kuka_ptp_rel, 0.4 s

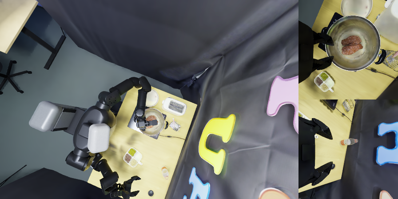R joints -4 -8 -18 -133 37 71 67, 483 -354 235, 78 18 -60, 24 -97 3, 92. L joints -46 56 -66 -136 148 -16 89, 310 118 171, 5 -10 -99, 52 -85 11, 46. Camera 337 202 1446, -6 14 -99, 93 38 0

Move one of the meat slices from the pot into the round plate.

L: PTP_REL {A1 -1.58, A2 1.70, A3 -5.17, A4 1.61, A5 -0.29, A6 -3.20, A7 -1.56}
L: GRIP(46.7)
